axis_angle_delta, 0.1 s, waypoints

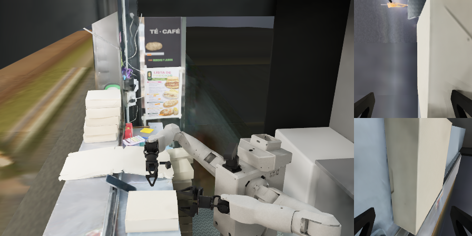R 507 -156 91, 39 78 -50, 22 45 87, 89. L 474 63 81, 75 -66 0, 1 1 -100, 89. Base. Head -52 9. Camera 1194 1172 980, -50 -79 -34, -85 53 0

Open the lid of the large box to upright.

right position: 1.1 1.7 -1.0; rotation: 0.69 -0.52 -0.50 0.2; gripper: 9.0
left position: -3.1 1.0 -0.2; rotation: -0.87 0.46 -0.19 0.7; gripper: 9.0
base: 0.0 0.0 -0.2
